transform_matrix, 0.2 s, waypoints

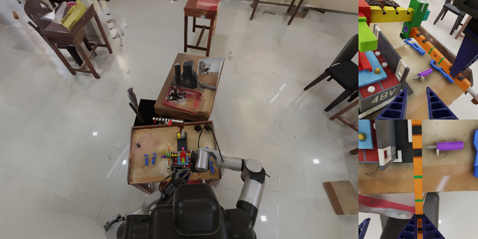R 314 -108 124, 4 1 -100, 1 -100 -1, 8. L 315 -32 117, 67 -68 -29, -59 -73 35, 24. Camera 51 19 1338, 50 -1 -87, -4 -100 -2
right matrix: 0.999 0.006 0.036 0.314 0.006 -1.000 0.008 -0.108 0.037 -0.008 -0.999 0.124; gripper: 0.008
left matrix: 0.446 -0.589 0.674 0.315 0.065 -0.729 -0.681 -0.032 0.893 0.347 -0.287 0.117; gripper: 0.024

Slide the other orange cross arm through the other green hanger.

right matrix: 0.999 0.008 0.036 0.319 0.008 -1.000 0.010 -0.107 0.036 -0.009 -0.999 0.125; gripper: 0.000
left matrix: 0.445 -0.589 0.674 0.315 0.065 -0.730 -0.681 -0.032 0.893 0.347 -0.287 0.118; gripper: 0.025
